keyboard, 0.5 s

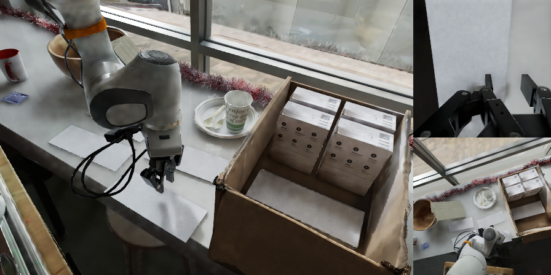R -94 576 451, -4 100 -6, 52 7 85, 40. Camera 603, 2 68 74, 100 -2 0

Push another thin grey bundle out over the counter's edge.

> f5
